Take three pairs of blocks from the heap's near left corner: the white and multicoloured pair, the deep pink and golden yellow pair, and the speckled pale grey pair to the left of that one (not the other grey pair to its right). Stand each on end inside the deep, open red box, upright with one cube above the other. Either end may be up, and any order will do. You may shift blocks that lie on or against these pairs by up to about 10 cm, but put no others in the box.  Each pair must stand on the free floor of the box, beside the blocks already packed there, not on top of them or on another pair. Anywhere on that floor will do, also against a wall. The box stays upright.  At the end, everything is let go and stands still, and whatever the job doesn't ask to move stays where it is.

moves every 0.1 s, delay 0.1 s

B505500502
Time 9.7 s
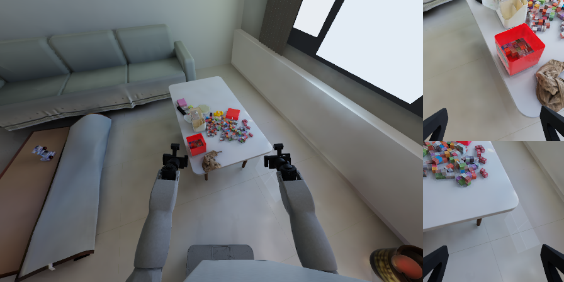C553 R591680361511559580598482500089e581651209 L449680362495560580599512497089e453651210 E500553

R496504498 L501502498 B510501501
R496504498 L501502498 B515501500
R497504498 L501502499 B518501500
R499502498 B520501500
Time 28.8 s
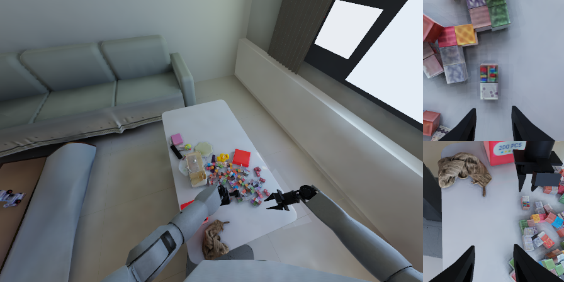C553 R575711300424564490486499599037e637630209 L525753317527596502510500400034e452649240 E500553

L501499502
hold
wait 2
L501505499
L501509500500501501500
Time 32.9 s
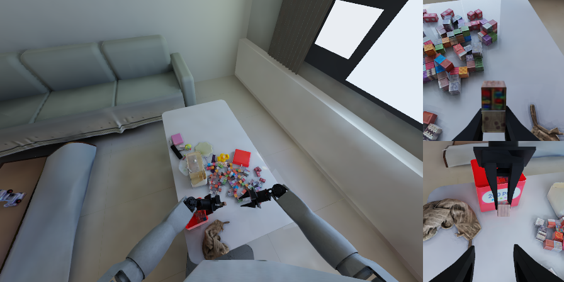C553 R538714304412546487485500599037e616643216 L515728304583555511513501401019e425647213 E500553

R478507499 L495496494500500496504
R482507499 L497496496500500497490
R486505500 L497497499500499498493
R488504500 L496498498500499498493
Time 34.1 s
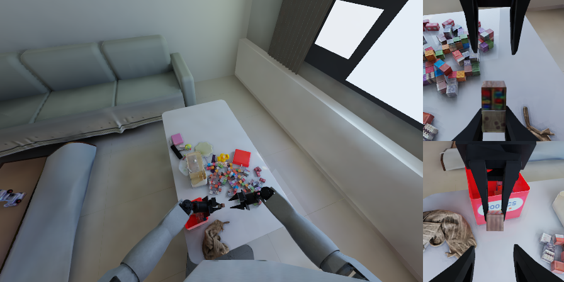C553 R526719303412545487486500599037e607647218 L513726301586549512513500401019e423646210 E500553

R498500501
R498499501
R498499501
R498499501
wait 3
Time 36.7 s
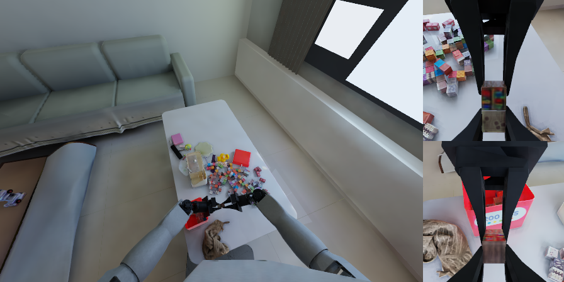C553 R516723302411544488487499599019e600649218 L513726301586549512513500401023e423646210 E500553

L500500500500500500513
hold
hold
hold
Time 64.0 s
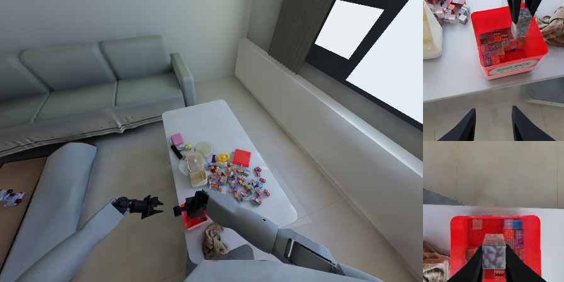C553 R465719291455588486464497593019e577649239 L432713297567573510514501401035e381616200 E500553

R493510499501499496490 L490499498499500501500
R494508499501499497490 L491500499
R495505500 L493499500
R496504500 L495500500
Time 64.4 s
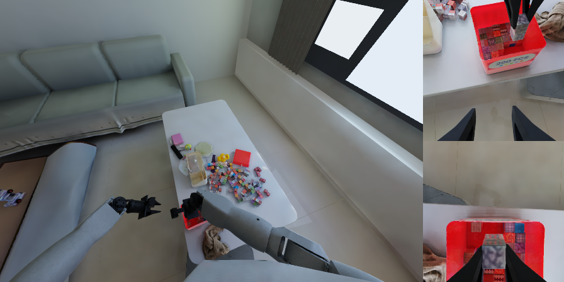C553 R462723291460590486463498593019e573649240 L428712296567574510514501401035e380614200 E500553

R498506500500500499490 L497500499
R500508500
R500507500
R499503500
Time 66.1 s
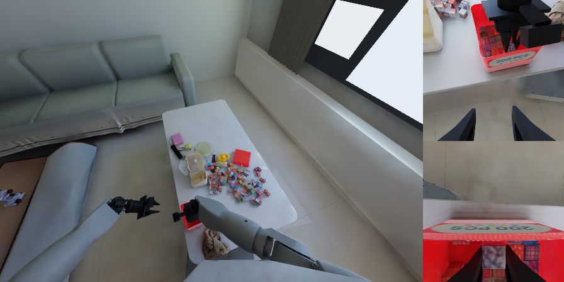C553 R462745292463593492463493593019e562649240 L428712296567574510514500401035e379614200 E500553

R498517497
R500510498
R500508499
R499508500
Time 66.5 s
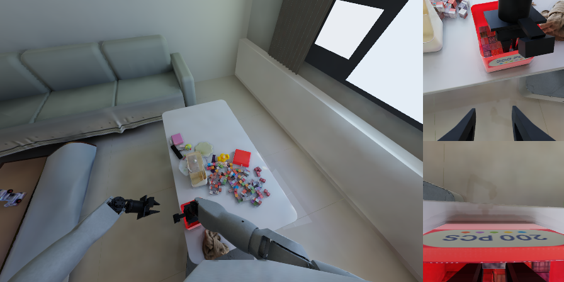C553 R461751291463593492463493593019e559649239 L428712296567574510514500401035e379614200 E500553

R499509499
R499507499
R499506499
R500506500e497498506
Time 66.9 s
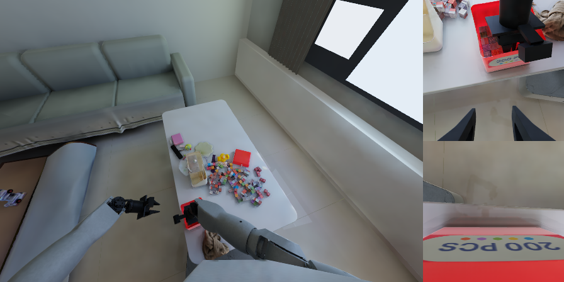C553 R461754290463593492462493592019e557649239 L428712296567574510514500401035e379614200 E500553

R500506501e497497507
R501503503
R501501503
hold
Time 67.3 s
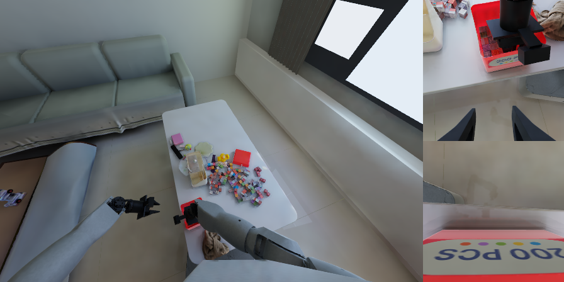C553 R461756290463593491462494592019e556648241 L428712296567574510514500401035e379614200 E500553

hold
R500500500500500500514
R500500500500500500508
R500500501500500500506
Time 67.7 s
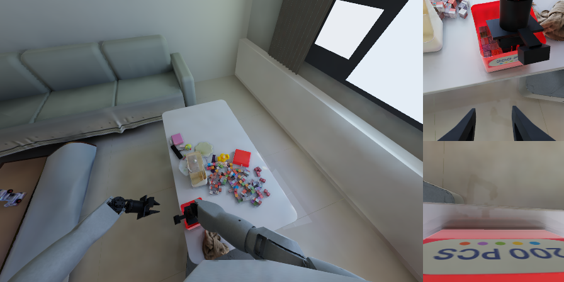C553 R461756290463593491462494592025e556648241 L428712296567574510514500401035e379614200 E500553

hold
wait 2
R500497500
R500495500
R500485500
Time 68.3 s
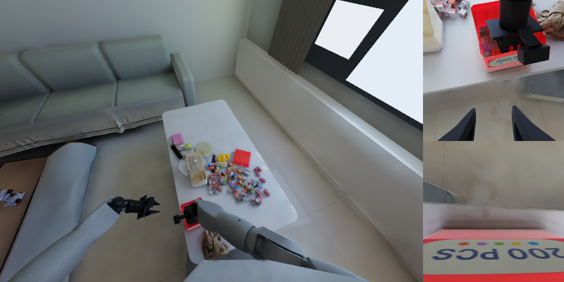C553 R460755291463592492462493592028e557648241 L428712296567574510514500401035e379614200 E500553

R501477499
R503464500
R504455500499500501500
R508451501
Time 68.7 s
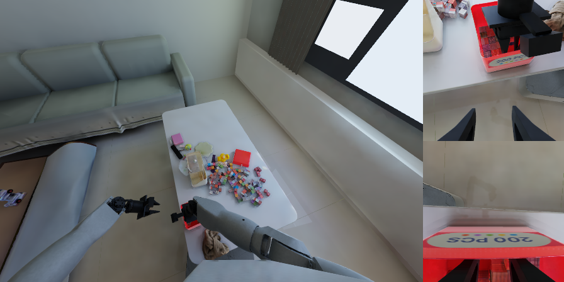C553 R459741291462592491462493592028e564649241 L428712296567574510514500401035e379614200 E500553

R513452501499500502500
R525466504500504503512
R535479506500507503512
R533493502499506501508
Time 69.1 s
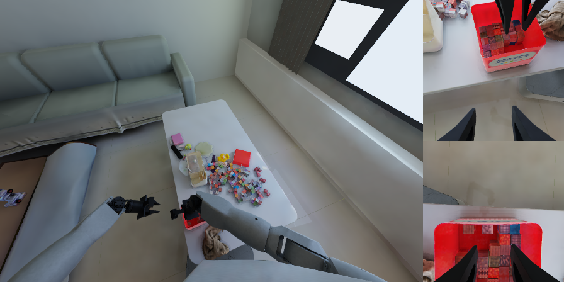C553 R463725293458590492465492593035e574649241 L428712296567574510514500401035e379614200 E500553

R535502499498508501500
R535503502498511503500
R532501502498511504500
R537505502498512502500
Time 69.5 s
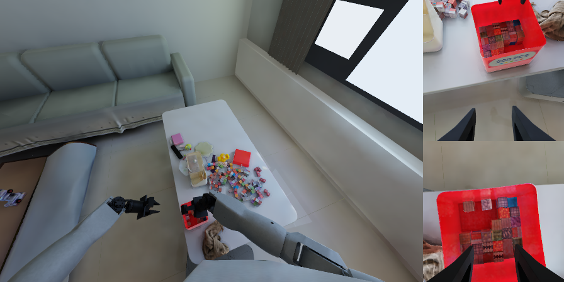C553 R476724295454589496477492597039e585649235 L428712296567574510514500401035e379614200 E500553

R539505504498513503500
R535504501498511503500
R536505500498511503500
R536504503498513504500
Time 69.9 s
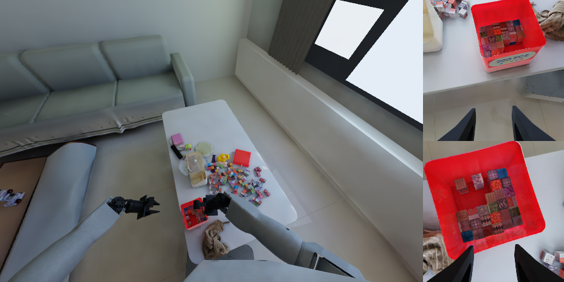C553 R489725299450587503494493600039e594649227 L428712296567574510514500401035e379614200 E500553

R533503502498512504500
R535505501498511503500
R535503502498512504500
R533502502499511503500
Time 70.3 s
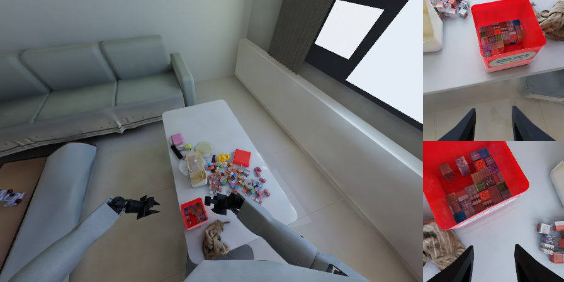C553 R504725303445583512515495599039e601649217 L428712296567574510514500401035e379614200 E500553

R535504502499511503500
R535503502498512504500
R532503501498511504500
R532505503498513502500
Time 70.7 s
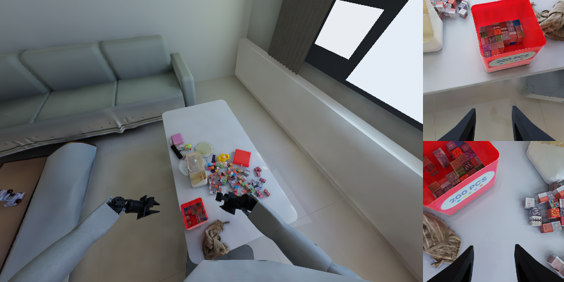C553 R517725306444580520531497595039e605647210 L428712296567574510514500401035e379614200 E500553

R532506506497516502500
R526508508496518500500
R517511507495518498500
R507512507494517497500
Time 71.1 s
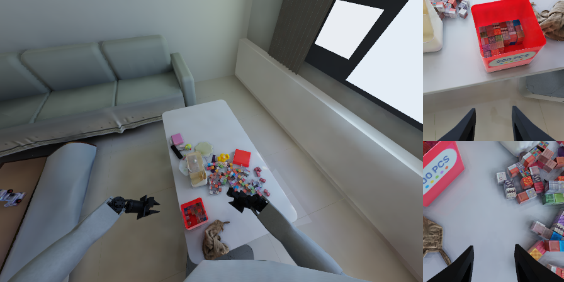C553 R530727312450581530550499586039e604647204 L428712296567574510514500401035e379614200 E500553

R504512506494517498500
R507512508495518497500
R510511510495518497500
R508512509494518497500
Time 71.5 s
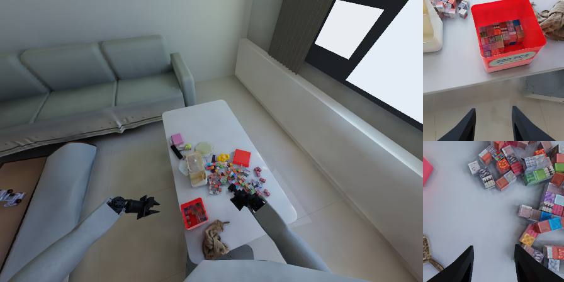C553 R534731316462585536570501571039e594650202 L428712296567574510514500401035e380614200 E500553

R507511509494518498500
R506511509495518498500
R506512509495517497500
R506513508494517497500
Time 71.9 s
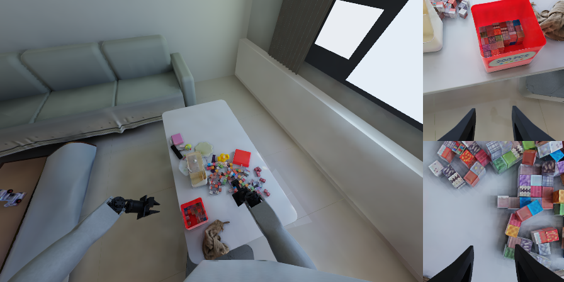C553 R539735321476589539586501551039e581652202 L428712296567574510514500401035e380614200 E500553

R505512509494518498500
R505513512495516498500
R502514513496514498500
R498509508497508499500
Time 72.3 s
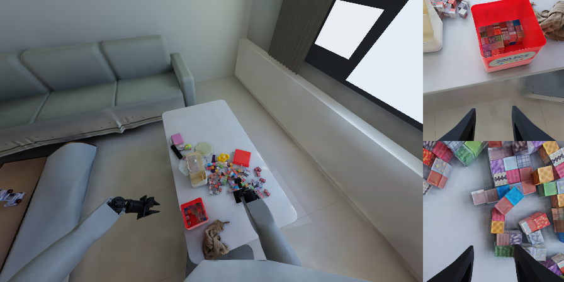C553 R544742325491593536596499527039e567653205 L428712296567574510514500401035e380614200 E500553

R496510504497503500500
R498513502
R501515502497501500500
R501511503
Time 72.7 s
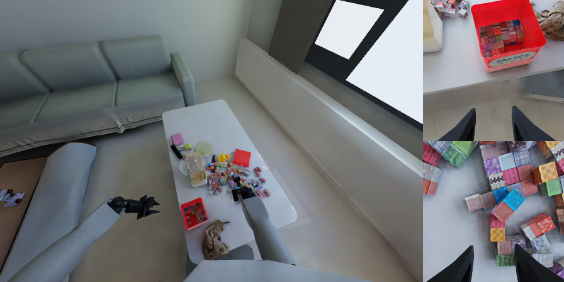C553 R543746326492594533597499524039e562653210 L428712296567574510514500401035e380614200 E500553

R501508504499502500500e505500510
R500505503e506500507
R500505501499500499500
R503507500
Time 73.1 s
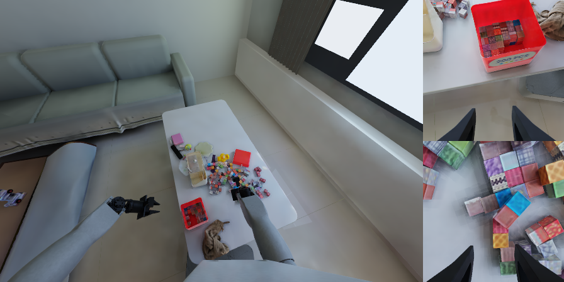C553 R542749328492594532598501522039e563653213 L428712296567574510514500401035e380614200 E500553

R502508501
R502507501499500500500
R502504501e506500505
R502501501e506500503
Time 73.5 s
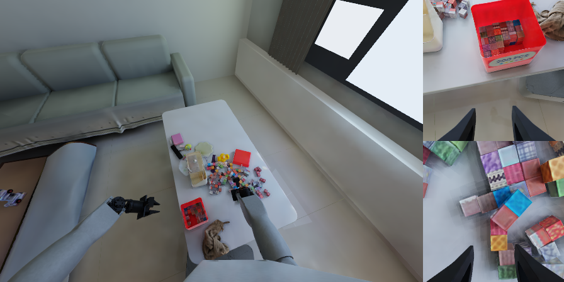C553 R542752328493595530598501522039e563653215 L428712296567574510514500401035e380614200 E500553

R503500501
R503501500
R503501500
hold
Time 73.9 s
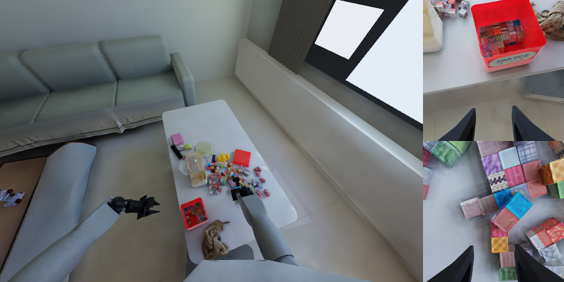C553 R542752328492595530598501522039e564653215 L428712296567574510514500401035e380614200 E500553

hold
hold
hold
hold
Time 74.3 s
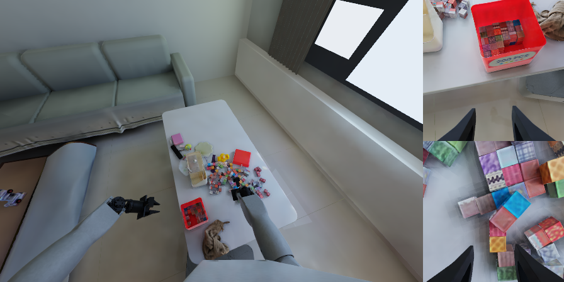C553 R543752328493595530598500522039e564653215 L428712296567574510514500401035e380614200 E500553

R501503501500499500500
R502507502
R505513502500498499500
R504517503500497499500
R502517502
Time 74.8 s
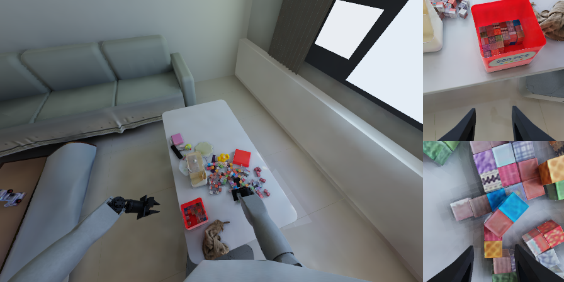C553 R544756329493595530597500524039e565653218 L428712296567574510514500401035e380614200 E500553

R502515501
R500510501
R498508500e505500506
R498503500e505500504
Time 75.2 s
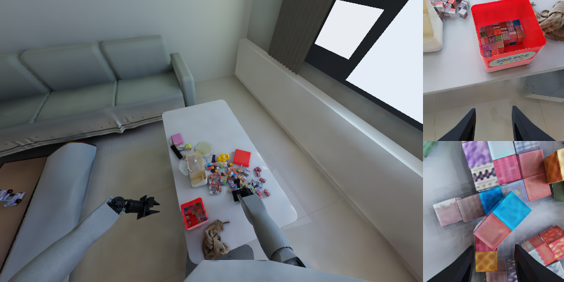C553 R545761329493595530597499525039e565653221 L428712296567574510514500401035e380614200 E500553

hold
R504500501500500500473
R502500500500500500473
R501499501500500500484
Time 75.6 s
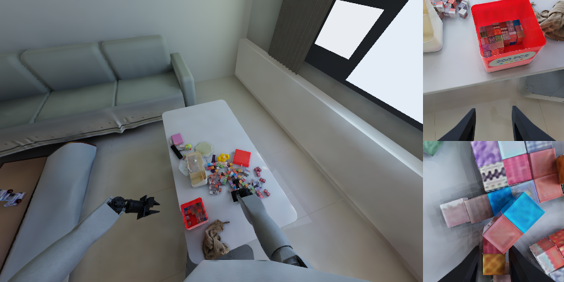C553 R544762329492595530597500526024e566653222 L428712296567574510514500401035e380614200 E500553

R499499500500500500493
R500500500500500500493
R499500500500500500493
R497500499
R495499498
R491497496
R486495495
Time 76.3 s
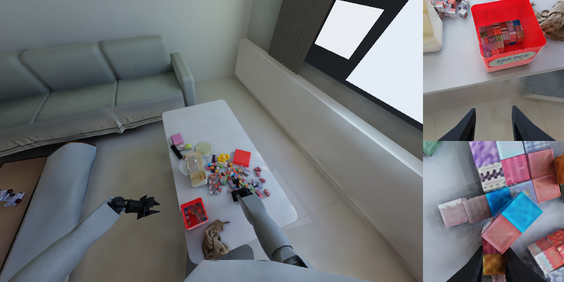C553 R544761329493595531597499525020e566653221 L428712296567574510514500401035e380614200 E500553

R484486493500499501490
R486479491500499502490
R490475491503495503490
R491476490504491505490e528501479
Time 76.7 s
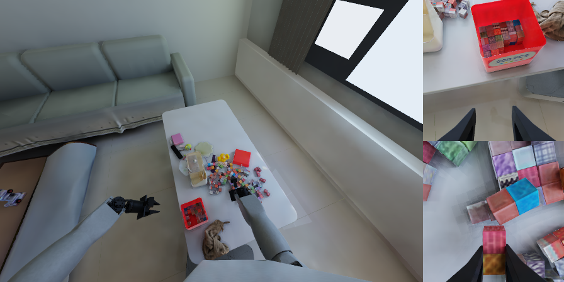C553 R539754328491594532596501527019e567653217 L428712296567574510514500401035e380614200 E500553

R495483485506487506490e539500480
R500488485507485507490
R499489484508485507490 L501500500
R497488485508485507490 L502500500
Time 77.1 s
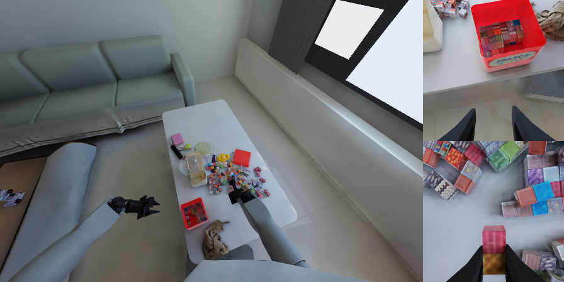C553 R534746323473589537588508546019e580653210 L428712296567574510514500401035e380614200 E500553

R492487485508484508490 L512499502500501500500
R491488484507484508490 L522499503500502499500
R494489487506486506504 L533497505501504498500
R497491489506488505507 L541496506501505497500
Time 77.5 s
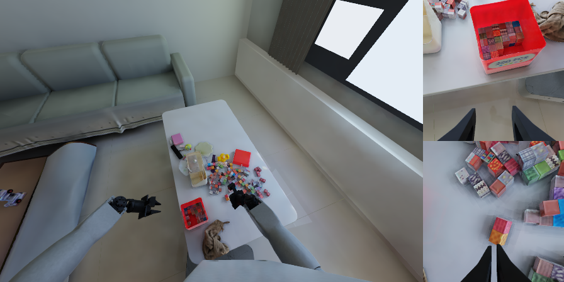C553 R529741319456581538577512563007e590651207 L431712296567574508513500401035e380615201 E500553

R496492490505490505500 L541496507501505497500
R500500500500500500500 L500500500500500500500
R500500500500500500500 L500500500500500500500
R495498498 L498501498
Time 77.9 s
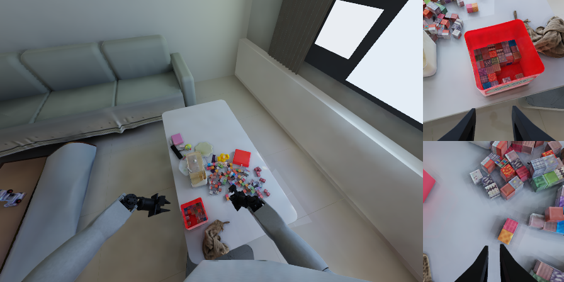C553 R530739318451578538571511570011e596650206 L439711297569572506509499400035e383618202 E500553

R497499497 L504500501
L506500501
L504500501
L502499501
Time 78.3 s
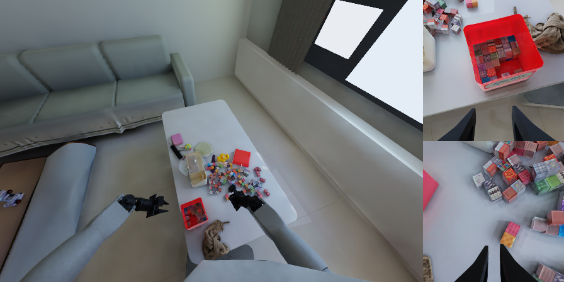C553 R528738317448577538569512571011e596650206 L440712297569573506509499400035e383618202 E500553

R499501498
hold
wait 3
R500502500499502499531
R500504501498504497531
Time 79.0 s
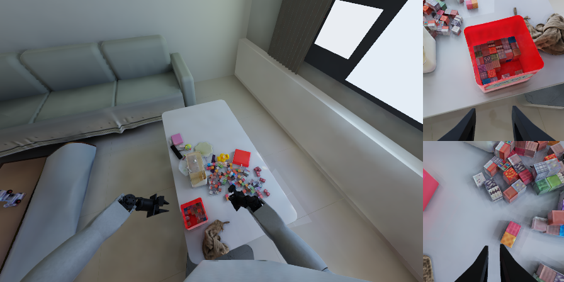C553 R529739317449577538570511571023e594650206 L440712297569572506509500400035e383618202 E500553

R499509503496508495518
R496512502494511494500
R495514502492513493500
R494515501492513492500
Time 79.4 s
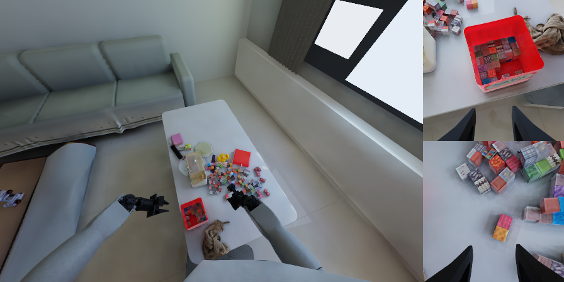C553 R530743318463585538580508559041e588652207 L440712297569572506509500400035e383618202 E500553

R494515502492513492500
R493513503493511494500
R493509503495508496500
R496506505497507497500
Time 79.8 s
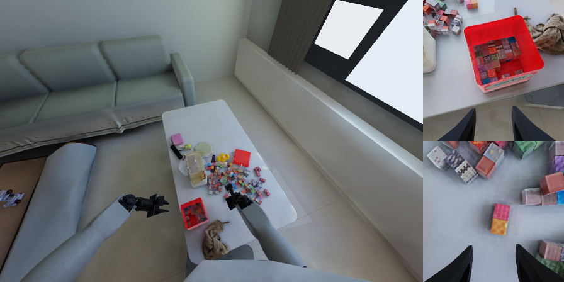C553 R529749318477591534589505546041e577653208 L440712297569572506509500400035e383618202 E500553

R498506504497507497500
R498508502496507496500
R498507502496506496500
R494504503497505498500
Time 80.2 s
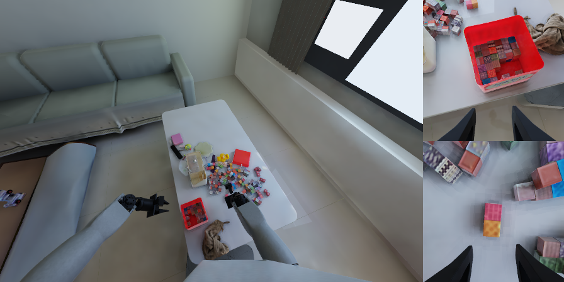C553 R530752318487594531593501537041e570653210 L440712297569572506509500400035e383618202 E500553

R495503504498505498500
R498503503498503499500
R497502501
R498500501
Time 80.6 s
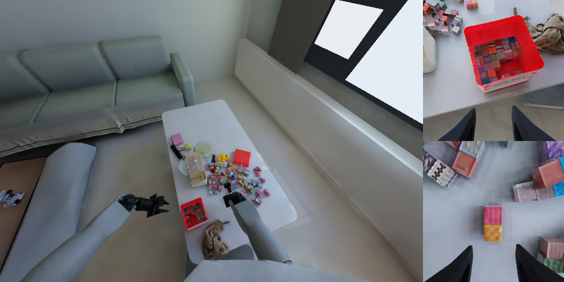C553 R529753319490595530594499534041e565653211 L440712297569572506509500400035e383618202 E500553

hold
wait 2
R499503502
R498507504
R497512506
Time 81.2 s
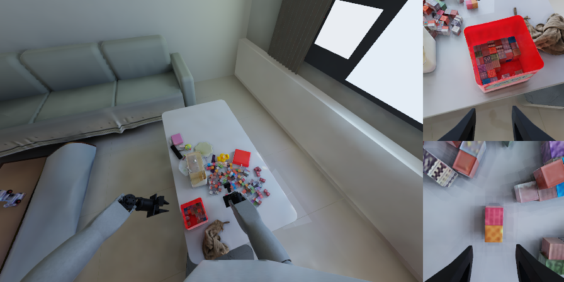C553 R529754319490595529594500534041e565653212 L440712297569572506509500400035e383618202 E500553

R496514509501501500500
R496514507
R496513504
R498510501e504500508
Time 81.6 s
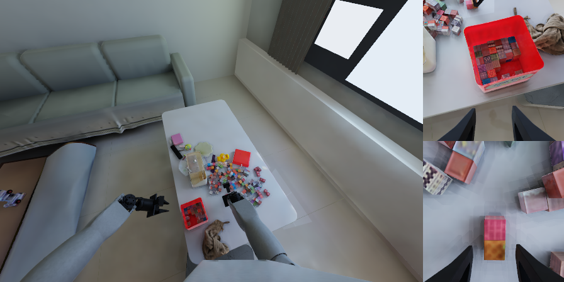C553 R528760322490595529594500533041e563653217 L440712297569572506509500400035e383618202 E500553

R499508500e506500506
R501503502
R504501502
R503500501501500500471
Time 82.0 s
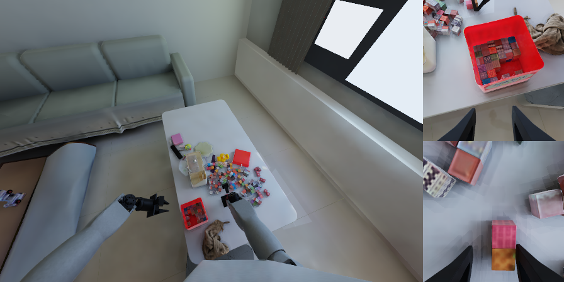C553 R527762322489595529594500533041e563653219 L440712297569572506509500400035e383618202 E500553

R502500500501500500471
R501500500500500500483
R501500500500500500493
R501500500500500500493
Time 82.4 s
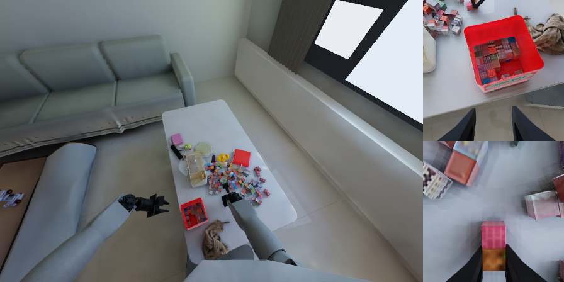C553 R527762322489595530594500533020e564653219 L440712297569572506509500400035e383618202 E500553

R500500500500500500493
R500495500
R500490500
R499480500501498501490
R499476497501497502490
